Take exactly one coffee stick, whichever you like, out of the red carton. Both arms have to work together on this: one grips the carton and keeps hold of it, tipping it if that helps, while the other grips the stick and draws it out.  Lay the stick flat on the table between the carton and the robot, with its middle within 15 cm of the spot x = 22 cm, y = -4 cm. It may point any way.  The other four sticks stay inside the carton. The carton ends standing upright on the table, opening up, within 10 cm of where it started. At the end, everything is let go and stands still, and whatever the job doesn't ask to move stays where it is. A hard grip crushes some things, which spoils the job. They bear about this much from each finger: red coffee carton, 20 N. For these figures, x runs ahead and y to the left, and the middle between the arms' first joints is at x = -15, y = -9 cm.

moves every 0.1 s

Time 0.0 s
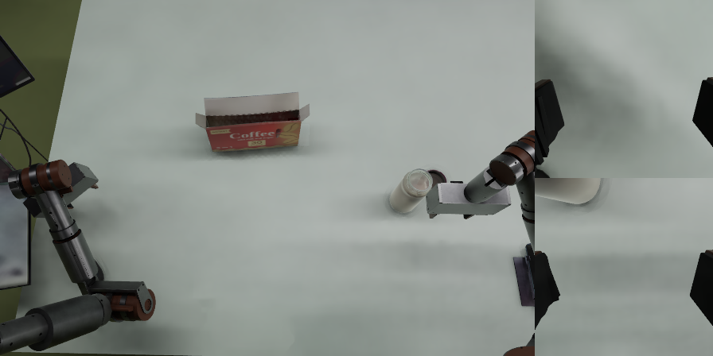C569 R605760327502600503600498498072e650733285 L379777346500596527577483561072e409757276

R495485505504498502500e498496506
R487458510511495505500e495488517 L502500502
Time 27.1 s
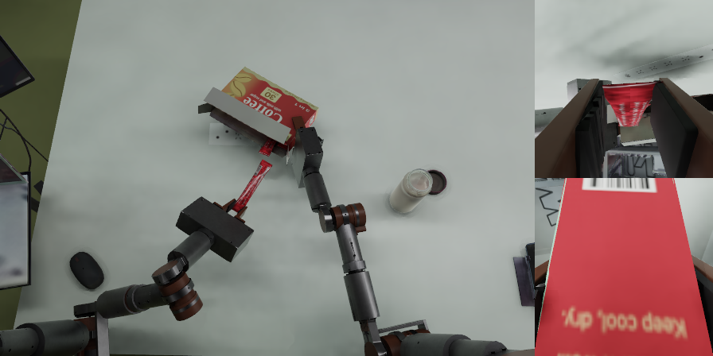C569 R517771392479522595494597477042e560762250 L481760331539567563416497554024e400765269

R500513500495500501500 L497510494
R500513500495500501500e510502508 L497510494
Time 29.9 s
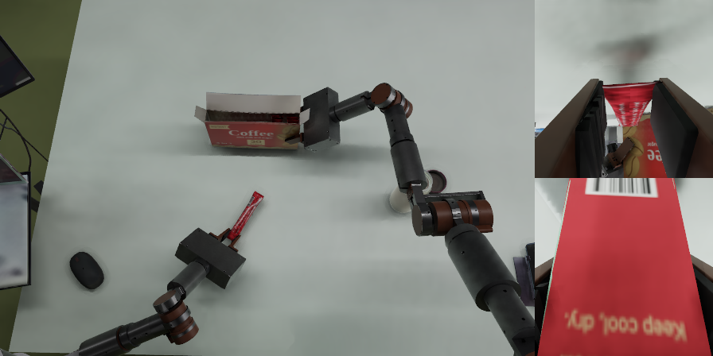C569 R513780390429571502499502400042e580722313 L476791321539567563416498554024e385772240

R500501500500500500529 L500505500
R500500500500500500529 L500504500e503500492
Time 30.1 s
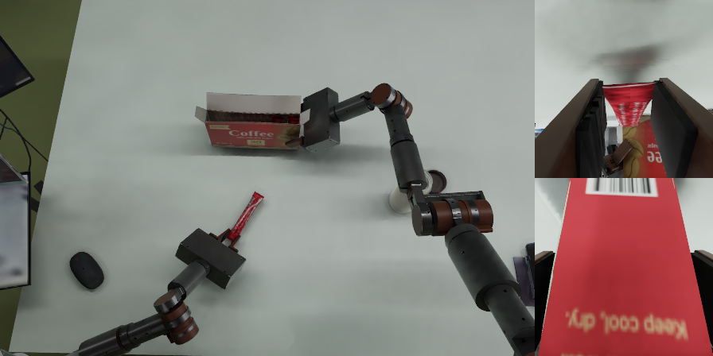C569 R513781390429571502499502400066e580722313 L476792322539567563416498554024e385772239

R500500500500500500510 L500502500500500500520e503500493
L500501499500500500520
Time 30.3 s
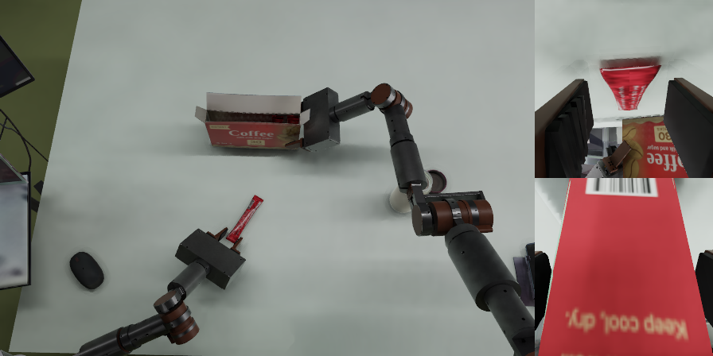C569 R513781390429571502499502400071e580722313 L476793321539567563416498554041e385772238

L500500500500500500505
hold
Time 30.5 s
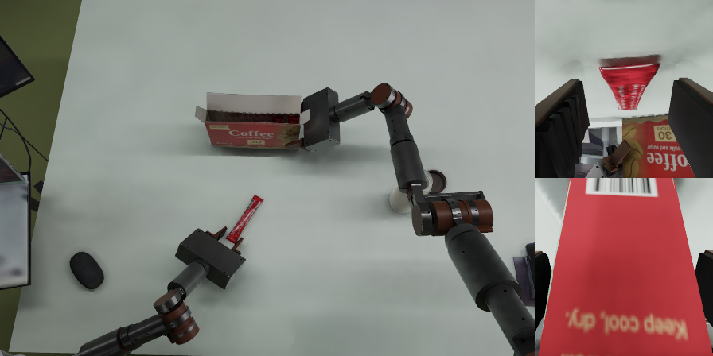C569 R513781390429571502499502400071e580722313 L476793322539567563416497554044e385772238

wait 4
R505498500 L499495498
R510496500 L498490496
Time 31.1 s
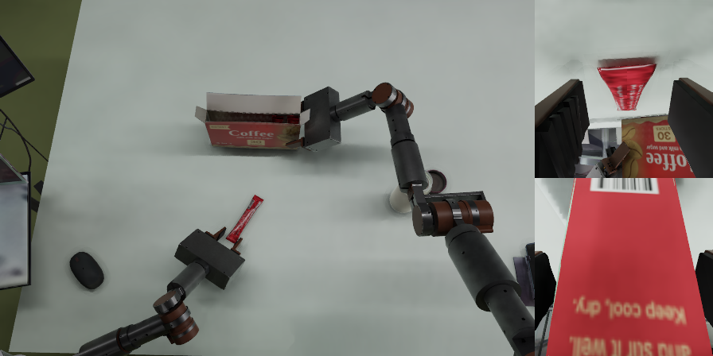C569 R514779391429571502499503400071e581722313 L475792321539567563416497554044e385772238

R507497500 L499493498
R507497500 L499493498
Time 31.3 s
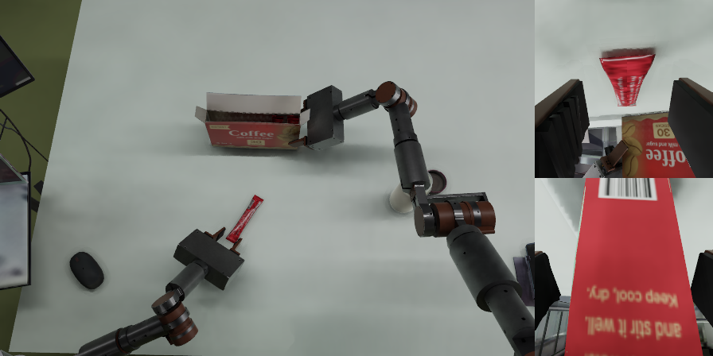C569 R516778391429570502499503400071e582723313 L475790320539567563416497554044e386772238

R510494500 L498489497
R511493500 L498487496
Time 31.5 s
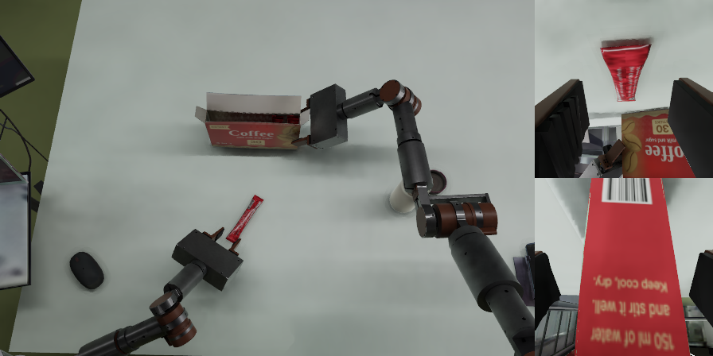C569 R517777391429570503499503400071e583724312 L474788320539567563416497554044e386772238

R511492500 L498488496
R511492500 L498488496
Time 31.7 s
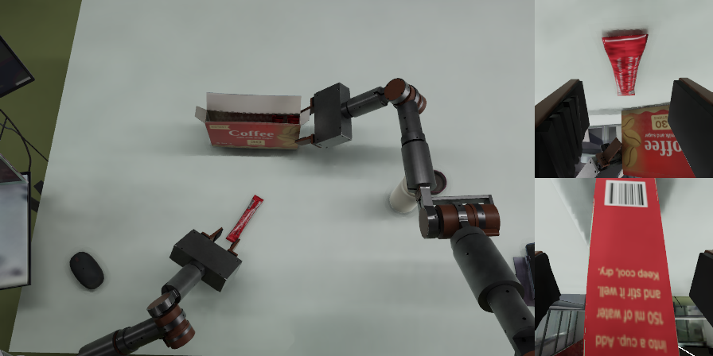C569 R520775391429570502499503400071e585725312 L474785319539567563416497554044e387772238

R510492500 L498488496
R510491500 L498488496
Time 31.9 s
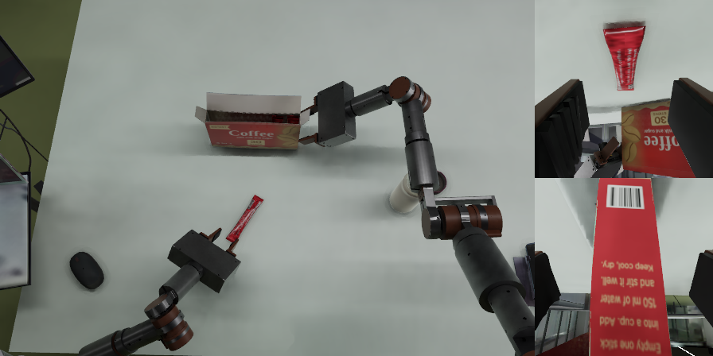C569 R522773390429570502499503400071e586725312 L473782318539567563416497554044e387772238

R510491500 L498488496e500500507
R506496500 L500493498e499500507
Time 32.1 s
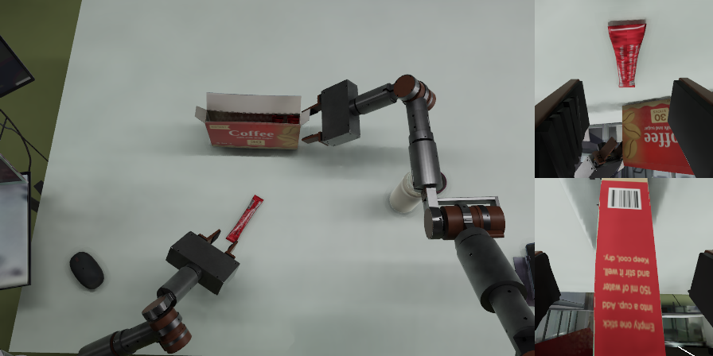C569 R524771390429571502499503400071e587726312 L473780317539567563416498554044e388772238

L500498500
hold
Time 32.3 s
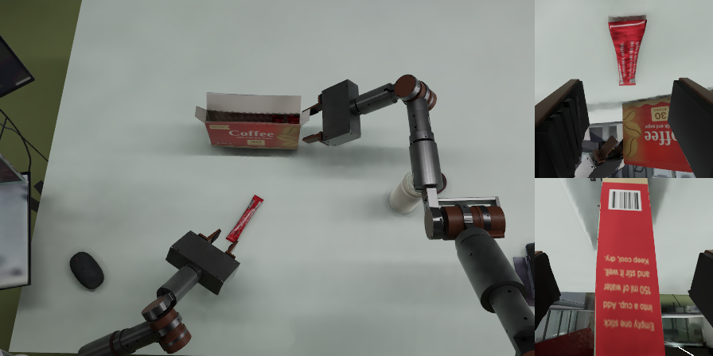C569 R524771390429571503499503400071e587726312 L473780317539567563416498554044e388772239

hold
hold
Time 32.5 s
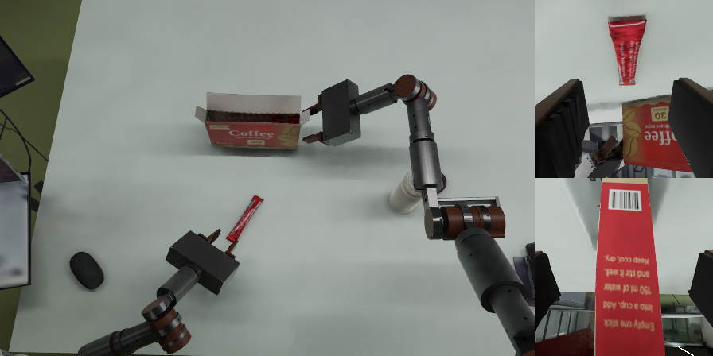C569 R524771390429571503499503400071e587726312 L473780317539567563416498554044e388772239

hold
hold
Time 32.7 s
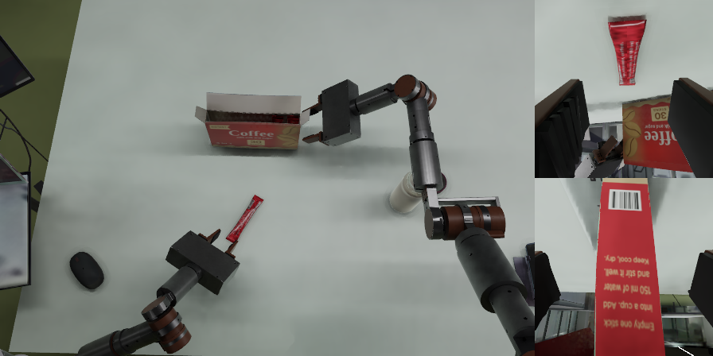C569 R524771390429571503499503400071e587726312 L473780317539567563416498554044e388772239

hold
hold
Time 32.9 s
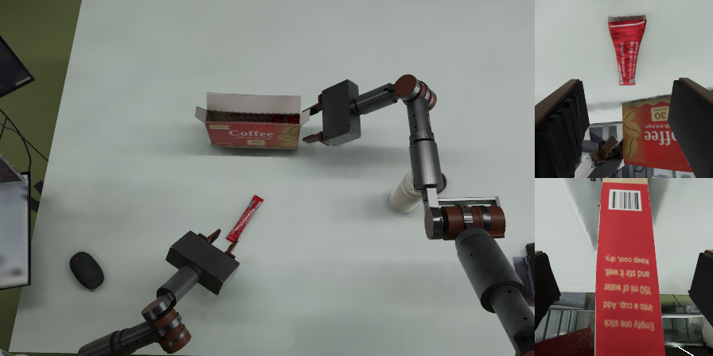C569 R524771390429571503499503400071e587726312 L473780317539567563416498554044e388772239

hold
hold
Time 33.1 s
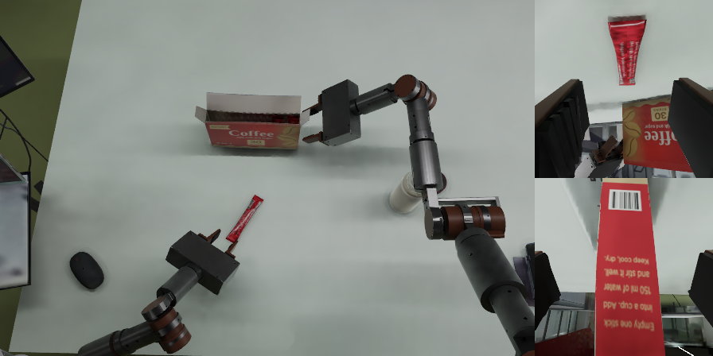C569 R524771390429571503499503400071e587726312 L473780317539567563416498554044e388772239

hold
hold
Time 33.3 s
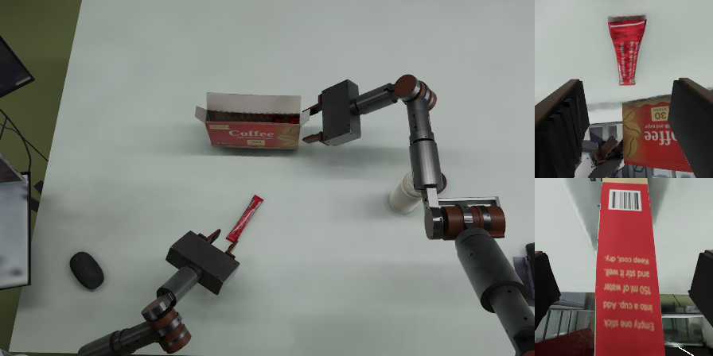C569 R524771390429571503499503400071e587726312 L473780317539567563416498554044e388772239

done
